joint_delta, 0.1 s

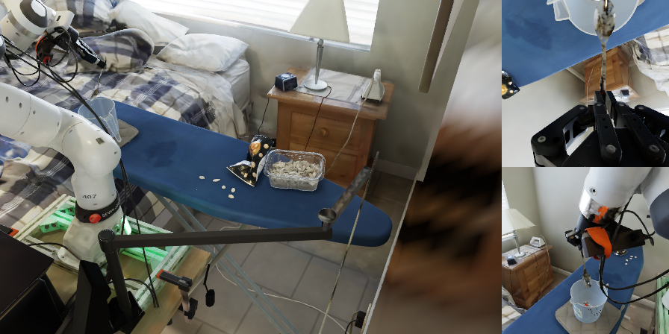R joints -19 -43 61 -136 -3 122 78, 389 257 272, 49 -41 -77, 63 77 -1, 11. Camera -690 -792 914, 72 32 -61, 41 -91 0

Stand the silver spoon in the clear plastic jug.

R501501502496501504502489
